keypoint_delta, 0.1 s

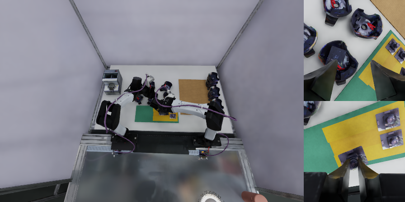R 56 861 376, 7 86 51, 93 13 -34, 14. L -19 841 521, 76 51 41, 60 -30 -74, 59. Camera 966, -3 88 47, 100 3 0

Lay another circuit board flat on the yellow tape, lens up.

R505545494554491504526483512 L509510511462560502479503512
